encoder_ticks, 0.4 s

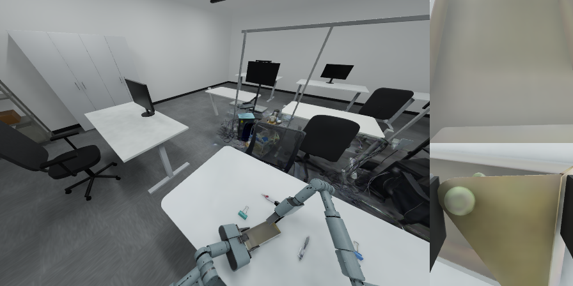R joints 138 -74 -83 -76 42 118 -21, 469 -318 48, -19 49 -85, 31 -80 -52, 52. L joints -100 -103 150 -89 2 38 19, 395 -188 25, 29 -78 -55, -94 -35 0, 75. Base. Camera 212 1 797, 79 0 -62, 0 -100 0
3623,1210,1103,1186,2523,3388,1805,52,914,880,3750,1036,2070,2477,2265,75,0,0,2048

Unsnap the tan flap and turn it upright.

3598,1210,1028,1049,2429,3378,1877,67,914,880,3750,1036,2069,2477,2266,34,0,0,2048
